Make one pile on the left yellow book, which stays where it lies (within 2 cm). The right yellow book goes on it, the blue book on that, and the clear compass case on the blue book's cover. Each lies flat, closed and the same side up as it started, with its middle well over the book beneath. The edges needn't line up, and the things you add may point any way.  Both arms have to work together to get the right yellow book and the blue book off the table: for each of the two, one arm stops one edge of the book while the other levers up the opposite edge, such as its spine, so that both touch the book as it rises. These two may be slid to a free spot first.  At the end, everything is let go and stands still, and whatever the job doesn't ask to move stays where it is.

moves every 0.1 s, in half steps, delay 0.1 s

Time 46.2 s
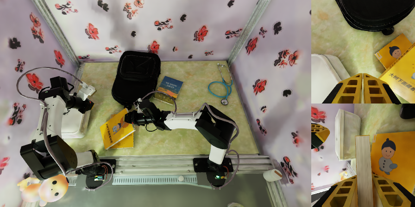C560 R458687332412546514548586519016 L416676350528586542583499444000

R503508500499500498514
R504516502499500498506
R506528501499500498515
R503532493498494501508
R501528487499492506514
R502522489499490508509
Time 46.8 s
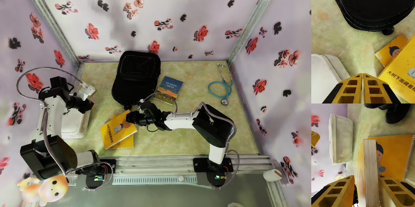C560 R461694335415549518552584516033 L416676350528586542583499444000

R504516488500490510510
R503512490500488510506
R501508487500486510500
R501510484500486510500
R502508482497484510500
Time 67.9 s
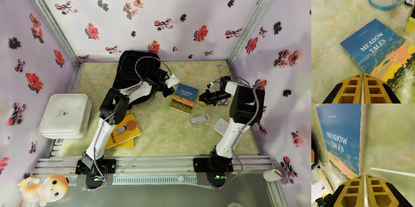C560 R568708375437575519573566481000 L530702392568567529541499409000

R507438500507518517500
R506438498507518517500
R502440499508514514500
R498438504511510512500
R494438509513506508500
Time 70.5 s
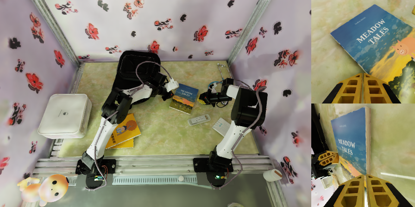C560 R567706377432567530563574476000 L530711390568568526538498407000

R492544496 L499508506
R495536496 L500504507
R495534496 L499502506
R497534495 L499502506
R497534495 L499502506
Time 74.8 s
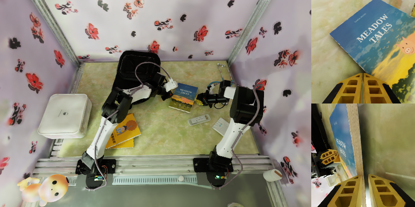C560 R564708378426561530556580476009 L529712392570566528538498408000

R463436504525486531508 L552514431486520498500
R462444502522486528500 L552514431486520498500
R463448504521486522500 L552514431486520498500
R465450503519486521500 L552512431486520498500
R465452503519488521500 L552514431486520498500
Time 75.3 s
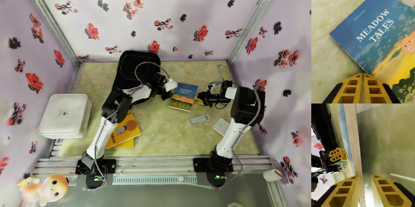C560 R564706378422555532550584478017 L529712392570566528538498408000

R465452503518488519500 L552514431486520498500
R465454503518488519500 L552514431486520498500
R465454503518488519500 L552514431486520498500
R465452503518488519500 L552512431486520498500
R463448504519488523500 L552514431486520498500
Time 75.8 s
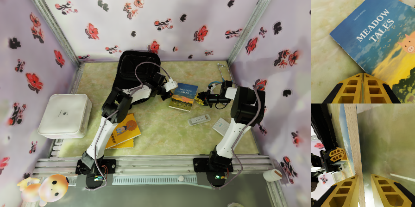C560 R563706378422554532550584479017 L529712392570566528538498408000

R462442502521488527500 L552512431486520498500
R458440503521486529506 L552514431486520498500
R454438501518486529506 L552514431486520498500
R451440500518486529508 L553512430486520498500
R447444498515486528506 L553514430486520498500
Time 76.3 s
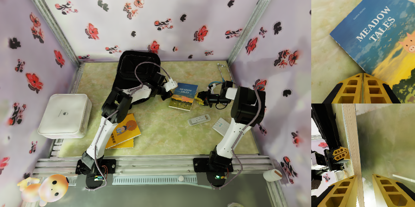C560 R563704378420550533546587481022 L529712393570566528538498408000

R446444497514488527510 L553514430486520498500
R445446495513488525508 L555512429488520496500
R447448494512488524500 L557514428486520498500
R449450494511486519500 L558514427486520498500
R452454495512486516500 L558514427486520498500
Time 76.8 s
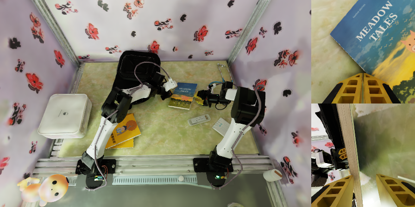C560 R562702379417544535540590482033 L528712393569566528539498408000

R454456494512486514500 L558514427486520498500
R454456494512486514500 L558512427486520498500
R454458494511486512500 L558512427486520498500
R454458494511486512500 L558514427486520498500
R455458492511486512500 L558514427486520498500
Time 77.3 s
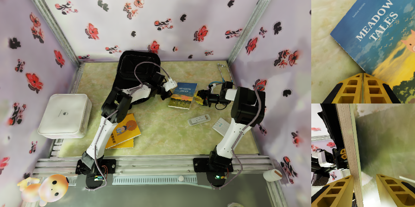C560 R561702379416542535538591482033 L528712393569566528539499408000

R451454493513484511500 L558514427486520498500
R447448494514484512500 L558512427486520498500
R442448495512484514500 L558512427486520498500
R439446494512486516500 L558514427486520498500
R438450495510486517500 L559514424486520498500
R438456495508488519500 L560512426486522498500
R437460494507488517505 L560514423486522498500
R438462495506490515505 L560514423486522498500
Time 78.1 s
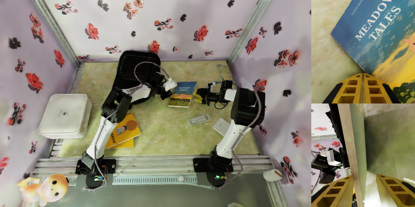C560 R559697380414536536533593485034 L528712394569566529539499408000

R438466495504490512500 L560512423486522498500
R442472495501492509500 L562514422486522498500
R448482493499492506500 L562514422486522498500
R453490492496494505500 L562512422486522498500
R454494491495494506500 L562514422486522498500
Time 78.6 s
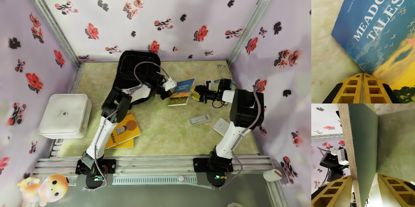C560 R554692382412529537527596489038 L528712394569566529539499408000

R456498490493496505500 L562514422486522498500
R460502489492496503500 L562514422486522498500
R466506487492496499500 L562512422486522498500
R470510485492496499500 L562514422486522498500
R471512484490496497500 L562512422486522498500
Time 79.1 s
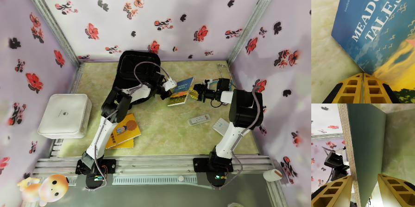C560 R552690383411525537523597490038 L528712394569566529540499408000

R472512485490496497500 L562512422486522498500
R474512484492496496500 L562514422486522498500
R474512484492496496500 L562512422486522498500
R474512484490496497500 L562512422486522498500
R480508485494498502500 L555512429488520496500
R486502488497498507500 L548510439489516498500
R492498489503498510500 L540508449492514499500
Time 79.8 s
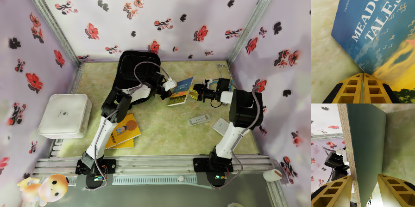C560 R551690383410524537522597490038 L528712394569566529540499408000

R499492491503498515500 L534508458493512497500
R504488492506498518506 L529506465494510499500
R508484494508496519506 L525506470494508499500
R509480496512496516500 L521506475494506499500
R507472500514494512500 L518504477497506500500
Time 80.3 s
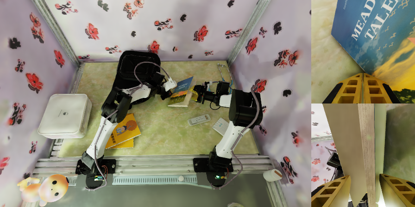C560 R551691382410518539515598489043 L528712393569566528539499408000

R506468501516494508500 L516504481
R503470500513494505500 L511504487498502501500
R503474498512494504500 L509502491
R503478498511496505500 L505502497500500500500
R503478498512496504500 L505502497
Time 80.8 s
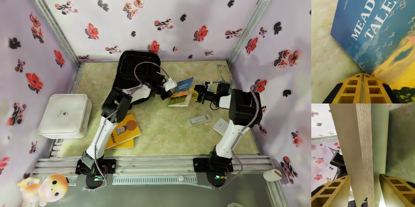C560 R552690382409515539512599490043 L528712393570566528539498408000

R503480498510496503500 L507502495
R503486498506496501500 L507502493
R502492499 L507502493
R500494500 L504502495
R498494501 L504502495
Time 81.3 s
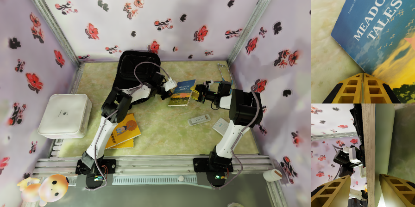C560 R552688382408512538510599494044 L528712393570566528539499408000

R500494503 L504502495
R500494503 L504502495
R500494503 L504502495
R500494503 L504502495
R500494503 L502502496
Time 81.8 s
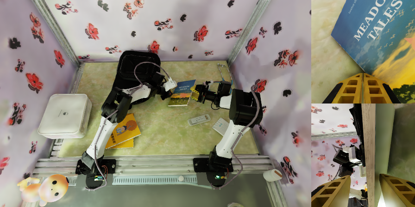C560 R552688381408512537510599494044 L528712393570566528539499408000

R500494503 L502502496
R500494503 L502502496
R500494503 L502502496
R500494503 L502502496
R500494503
R500494503 L502502496
R501496502
hold
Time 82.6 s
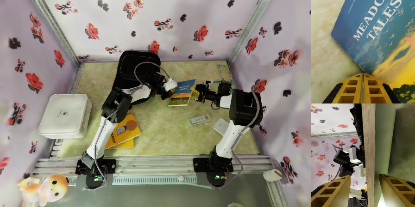C560 R552688382408512537511599494044 L529712393570565529539499408000

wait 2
R494506502
R486508505500502497500
R483512507499502496500
R481516511498502494500
R476520512495502493500
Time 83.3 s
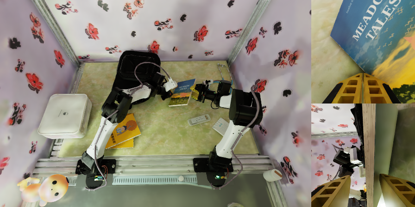C560 R551688382408512537512599496044 L529712393570565529538499408000

R478522513495504493500
R483524510491504491500
R491524509490504490500
R495524506487504482500
R495524503486504473500
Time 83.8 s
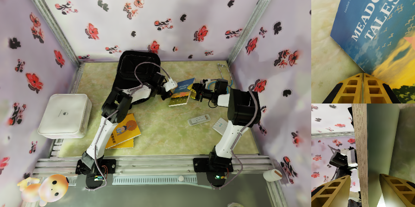C560 R548689384409516537516599495044 L529712393570565529538499408000

R494522499483504466500
R495524496481502462500
R497530492478502459500
R499536488475502459500
R500538483474504460500
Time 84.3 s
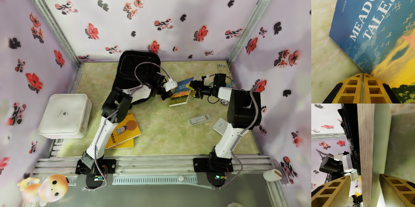C560 R547688386414535536534593490044 L529712393570565529538499408000

R500534483475502461500
R502534482480502472492
R504532482484502482492
R509534481487502489479
R507532483490500493483
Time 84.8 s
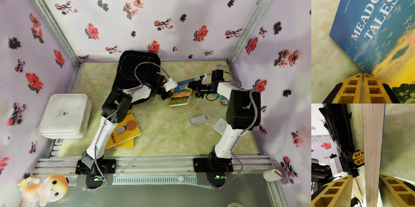C560 R548691386422553534550585482033 L529712393570565529538499408000

R506528484489500495492
R504528485490500497479
R504528485490500497479
R498518487494498502486
R489510491497494507488
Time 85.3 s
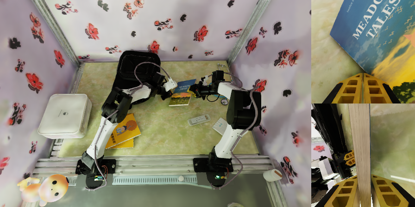C560 R550695384427559534555581478012 L529712393570566529539499408000

R489510491497494507489
R489510491496496508489
R489510491496496508490
R489510491496496508490
R489508491496496508490
R489510491496496508490
R489508491496496508490
R489508491496496508490
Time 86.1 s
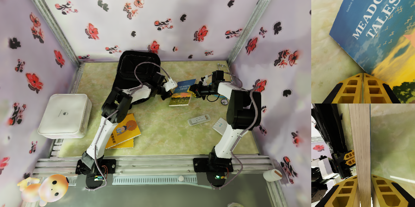C560 R550695384427559533555581479012 L529712393570566529539499408000

R490506493497496507490
R491504494497498507490
R490504493496498505490
R491502494496498505490
R491502494496498505490
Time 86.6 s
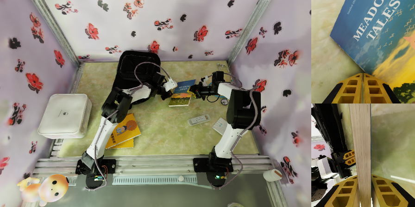C560 R550695384426558533554581479012 L529712393570566529539499408000

R491502494496498505490
R491488494495498503490 L493470500
R491474494 L484442502
R491468494495498503490 L482428503
R492446496 L459408497503496500500
R497426502 L439390497506492501500
R500412507 L422386494512488499500
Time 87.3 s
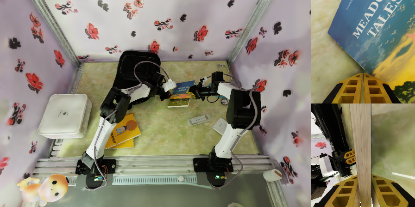C560 R548694382423556529552583477012 L525712389566571524539494408000

R509406513508506494490 L416384503518486497500
R514406510509508491490 L410392512520482498500
R507416500505508487490 L406400523523480498500
R497424492502508482490 L403406522523478498500
R488430486501508480490 L403408522524478500500
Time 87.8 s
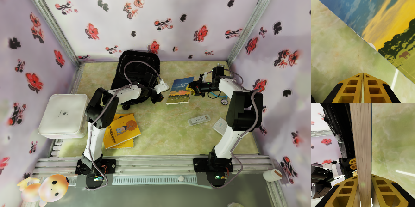C560 R545684381420553526549584479012 L510705379561576523544491411000

R500444493502512479490 L428414534526482499500
R497450490501514474490 L428414534526482499500
R490454485501516470490 L421420527524480500500
R477454475500516466490 L406420516522480504500
R490462483502516469490 L426418528526484501500
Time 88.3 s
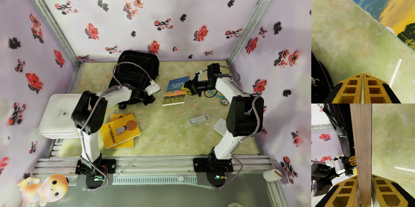C560 R536677376421557522553582479012 L497702374556578526551492415000

R494468482502520469490 L428416527526484501500
R492476481501522467490 L421424520524484503500
R483478473500524466490 L405428508521482505500
R493482480501522470490 L423428520524486503500
R497484482504526470490 L423428520524486503500
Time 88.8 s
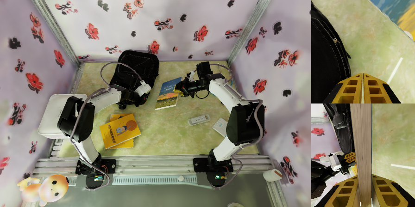C560 R524672368425564518560577480012 L483697370551581530559492419000

R497488485506528471490 L420432515522486504500
R486488480510530469490 L405432504521484505500
R495482493513528474490 L424434514523488505500
R497478502518530477490 L425434512523488505500
R493478507521534478490 L420438508520488508500
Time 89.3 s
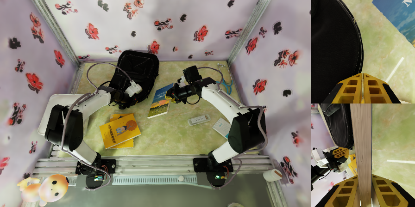C560 R514673358431571515567570476012 L471693366547582533565493424000

R482480503524534478490 L401440499517486507500
R490474514524530483490 L423442508519490506500
R492470520528534488490 L425444504519490506500
R490468524529538489490 L420446498517490507500
R477466516532538490490 L404444492517488507500
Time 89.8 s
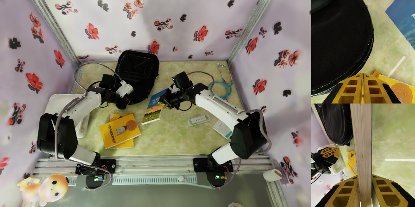C560 R505675350436575516571565474012 L458690363542584534570494429000

R485460523531534492490 L424444500519492506500
R486458529532538497490 L429446497518494504500
R483456532533540498490 L425450492515494507500
R471456525536542499490 L409448486513490505500
R480452531534538500490 L431450493516494506500
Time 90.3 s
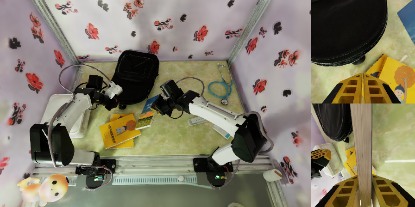C560 R495677341440577519573563474012 L444687358536586535576494435000

R481450536535540505490 L434448490515496504500
R478452538535544507490 L429448487515496504500
R466454532536546509490 L412444484515492504500
R477452536533540508490 L432444494518496504500
R476456542531542512490 L437442494519498506500
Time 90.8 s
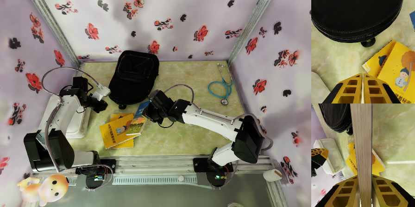C560 R484676332440576524572565475012 L430685353533588534581492442000

R470464544532546514490 L429438494519498506500
R458468537533546516490 L411430492520494508500
R469470542529542514490 L430430501523498508500
R467470543528544519490 L461438508523504508500
R460468543529546524490 L483446514523506508500
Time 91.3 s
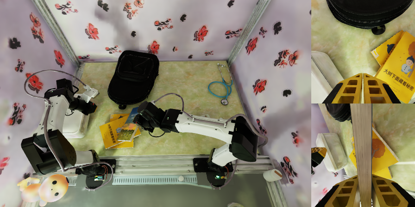C560 R474678324438573529568568474012 L418683348531589534585491448000

R452470539530548525490 L486448518523504508500
R441472527528546529490 L485448523526504509500
R440470530527548535490 L483446524526502509500
R446466538525548536490 L486452522523502508500
R451472545525548536490 L489470515516500506500
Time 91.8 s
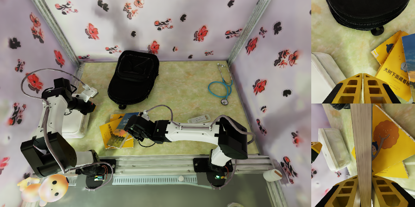C560 R463683316435568534562574472012 L417679348530588537583495445000

R455472551525548536490 L491490509507500503500
R466470556523546533490 L493500505
R479472564522544528490 L496502505
R493480566519540523490 L498502504
R501486568518538519490 L499502506
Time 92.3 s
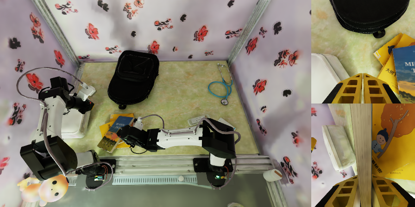C560 R453687314430560539552580471012 L416676349529587541583498444000

R506490564518536514490 L499502506
R511490563517536510490 L499502506
R516494560516534508490 L498502504
R520498559516534506490
R520502559515534504490
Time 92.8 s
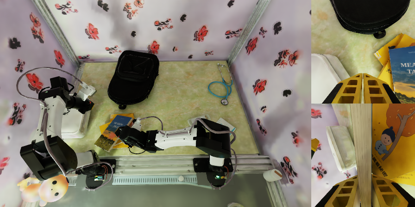C560 R451689315427555541546584471012 L416676349529586541583499444000

R522508558514534502490
R523508557513532501490
R526506557513532498490
R528506556513532498490
R529506555512532496490
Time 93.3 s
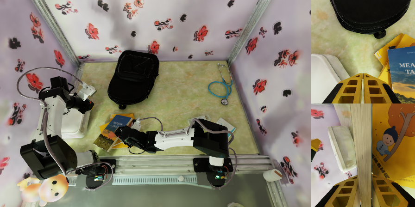C560 R450689315426552542544585471012 L416677350529587541583499444000

R529506555512532496490
R529504555512532496490
R529504551512530496490
R528504546512528496490
R527504542511526495490
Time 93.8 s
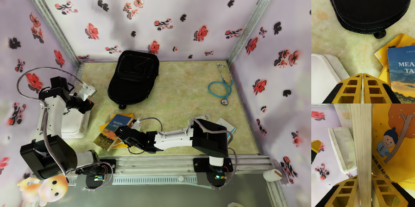C560 R450690316427551544542586471012 L416677350529587541583499444000

R525502539511524495490
R522500534508520494490
R518500529508516494490
R512498521507510495490
R509496513505506497490
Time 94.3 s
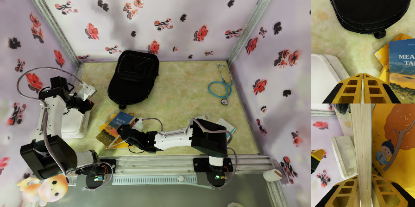C560 R452690320431551552541586469012 L416676350529587541583499444000

R505496507
R503496505
R502496503
R501496502
hold
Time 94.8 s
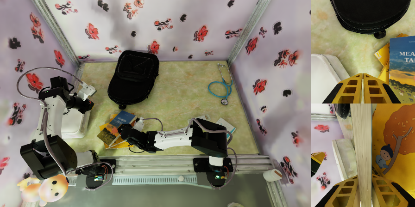C560 R453690321433551554541586470012 L416676350529587541583499444000

hold
R500496500
R500496500
hold
R500496500
R498496501
hold
R500504500500500500515
R500512497500500500515
R504522495501500502528
R499526488502498506517
R500526483501496509512
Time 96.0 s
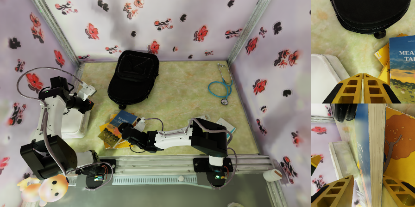C560 R456694322436554555545584469037 L416676350529587541583499444000

R495516479502496513505
R491498474503496518500
R494494470503496518500
R506494467500496514500
R514494458498494511500
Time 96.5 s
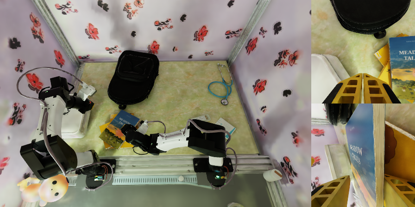C560 R459698321437553557543585470045 L416676350529587541583499444000

R531486446496494508500
R534478441496494508500
R522472452497496510500
R519438454496498512500
R522408455496498515500
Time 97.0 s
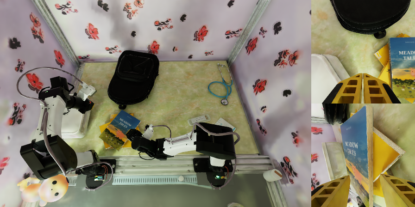C560 R466699315438554556547584471045 L416676350529587541583499444000

R515418460496498515500
R506444471496498515500
R499484481494500509500
R496496481495498506500
R492490481495498511500
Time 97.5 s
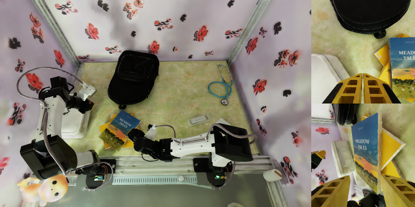C560 R470689312436552557545585472045 L416676350529587541583499444000

R490488483495498511500
R490486485496498512500
R490484490498498511500
R491484494500498510500
R490482497499498508500
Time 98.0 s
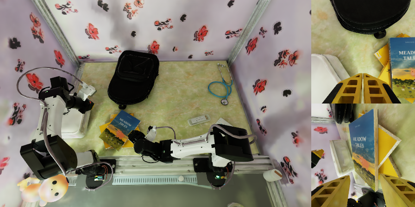C560 R470690310436553555544585470045 L416676350529587541583499444000

R492484499500498507500
R494488499
R496492498
R499496498
hold
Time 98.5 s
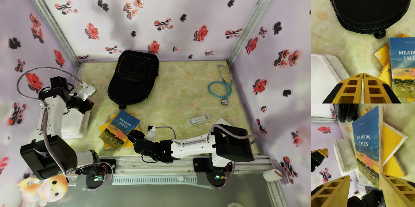C560 R469688310434550556540587470045 L416676350529587541583499444000

hold
R499504498
R499504498
R499504498
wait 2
L496502530
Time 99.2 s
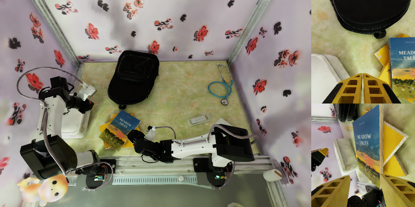C560 R469688310433550555540587470045 L416676350529586541583499444000

L490506559
L487508583
L490506566
L495506570507500500500
L496508574507500500500
